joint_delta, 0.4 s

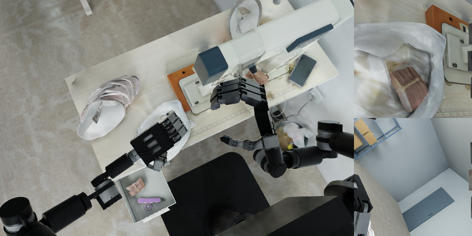R joints 113 -73 -144 -101 72 -61 -32, 294 -39 447, 26 92 -31, -96 20 -21, 80, tips -112 -54 138, -135 -143 137, -110 -163 136, -85 -182 129. L joints -144 -40 15 93 130 -38 17, 385 100 133, 29 -11 -95, 69 -66 29, 83, tips -110 53 139, -136 146 135, -111 166 136, -85 184 129. Camera 164 165 1211, 26 -12 -96, -43 -90 0

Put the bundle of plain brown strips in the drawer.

R500497500506500497501499t500499500i499499500m500500500r500500500 L496481498487490514478517t500495503i487515497m487516497r488515497
